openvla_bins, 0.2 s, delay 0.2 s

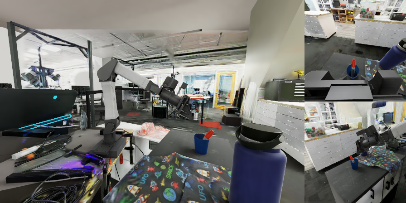R 197 85 536, 86 48 -17, -24 9 -97, 44. Camera 319, 1 -99 -11

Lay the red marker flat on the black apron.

135 134 128 127 132 123 152
